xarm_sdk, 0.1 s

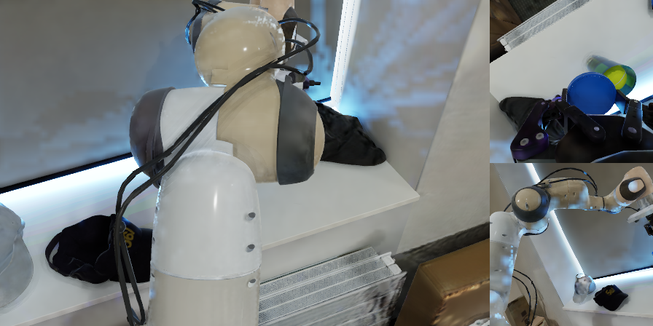R 683 -269 247, 3 1 -100, 35 94 2, 77. Camera -185 1 907, 73 -19 -66, -25 -97 0
arm.set_servo_cartesian([683.1, -269.4, 247.4, 179.0, 1.3, 159.2])
arm.set_gripper_position(749)

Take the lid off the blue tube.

arm.set_servo_cartesian([683.5, -271.4, 248.7, 180.0, 0.0, 159.3])
arm.set_gripper_position(578)
